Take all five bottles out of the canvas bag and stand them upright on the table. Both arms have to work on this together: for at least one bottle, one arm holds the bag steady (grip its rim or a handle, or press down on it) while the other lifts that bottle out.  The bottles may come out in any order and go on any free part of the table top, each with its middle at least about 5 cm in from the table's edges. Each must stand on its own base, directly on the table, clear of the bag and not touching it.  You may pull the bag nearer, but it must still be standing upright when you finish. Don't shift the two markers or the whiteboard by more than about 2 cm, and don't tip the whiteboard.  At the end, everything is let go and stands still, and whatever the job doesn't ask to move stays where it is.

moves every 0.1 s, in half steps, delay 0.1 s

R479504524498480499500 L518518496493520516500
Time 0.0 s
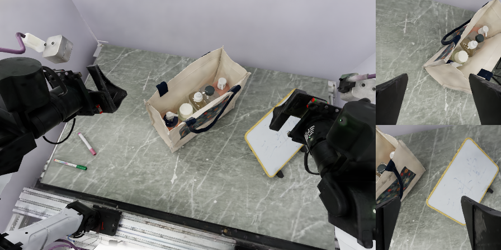C569 R565617302515547587596516475092 L449613316533550580593467482092

R458506549497462497500 L537536489485540532500
R439512590497444495500 L556544493483554541500
R428504620501434494500 L568542494483562543500
R425494635509428494500 L570538492487566540485
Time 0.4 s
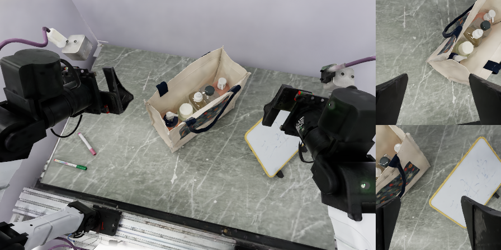C569 R560622310503553585598514489092 L453619318536560571593477472092

R425488641517426494500 L568532492490566537485
R426484637528426495465 L568532492492568535475
R427480636534426496465 L570536492494568534485
R430480632540428497468 L570540494493568532486
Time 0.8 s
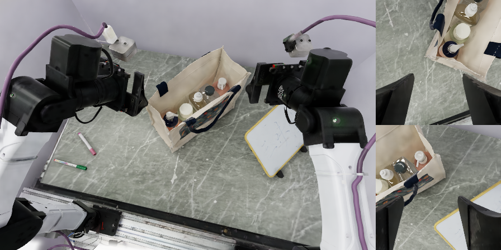C569 R550628332476554581597513520070 L465625319543572555584491446068

R432476631546432495491 L568544494495566530495
R439480615547440497495 L561538498495554522500
R446482601547446497500 L551532500495542515500
R459480578541458499500 L532514497497528507500
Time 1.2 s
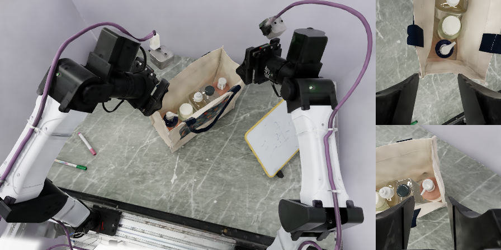C569 R541634352453544577587508548051 L475632320545580539567499426059

R469476561535468500500 L517500494500518502500
R480468536527480500500 L507492488502512500500
R486458518522486499500 L505488488501510498500
R491456506518490500500 L505488488501508498500
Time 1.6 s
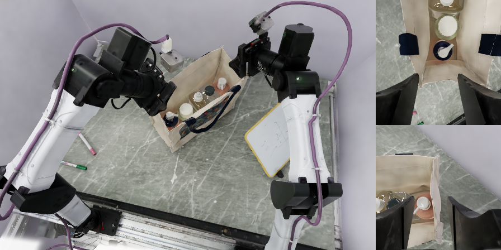C569 R537637361444537574581504559051 L478635321545582536562500421059

R493454504518492500500 L505488488501508498500
R493464504515494501500 L504488491501506498500
R495466503515494501500 L504488493
R495468503513494501500 L501490496
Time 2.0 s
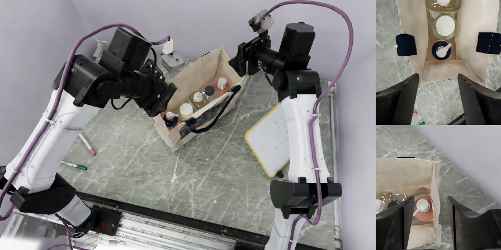C569 R537635361443535574579502561051 L478634320546582534559500420059

R496474501510496500500 L500494498
R500478500508498500500 L500496498
R502488500
R501494498 L498496499
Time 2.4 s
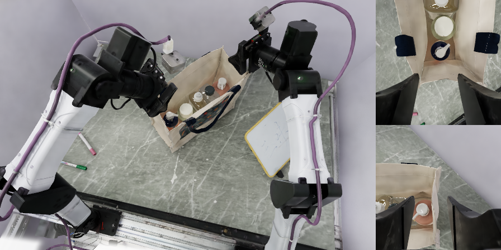C569 R536632362441531574578499563051 L479634320547581534559500419059

R503498497 L498496500
R503500495
R503502495
R503500495
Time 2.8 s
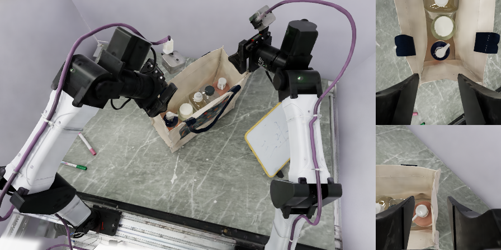C569 R536632362441531574578498563051 L479634320547581534559500419059

R501496496
R501488496
R501488496
R501490496
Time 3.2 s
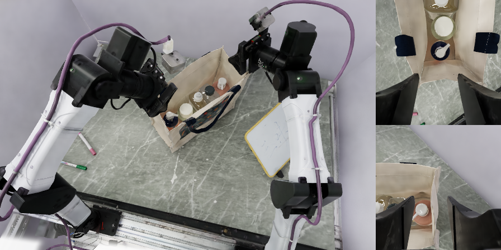C569 R536633362441531574578499563051 L479634320547581534559500419059

R501494498
hold
R500506500
R500508502
